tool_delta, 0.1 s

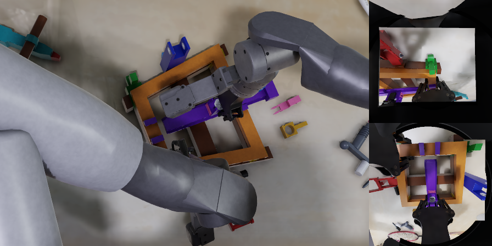R 214 779 230, 0 100 0, -38 0 93, 26. L 110 803 128, -13 94 32, -92 0 -38, 26. Camera 848, 18 96 23, 98 -18 0

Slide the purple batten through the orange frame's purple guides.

R504499501500500500488 L500500500500500500488
